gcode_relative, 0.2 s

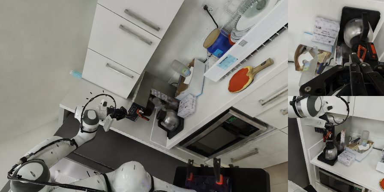R 271 -387 436, 14 -43 -89, 93 36 -3, 0. Camera -729 17 568, 85 -50 -15, -34 -31 -89

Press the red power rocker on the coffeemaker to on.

G91 G1 X48.7 Y-0.7 Z0.2 A-4.1 B-2.1 C1.4 S0.4
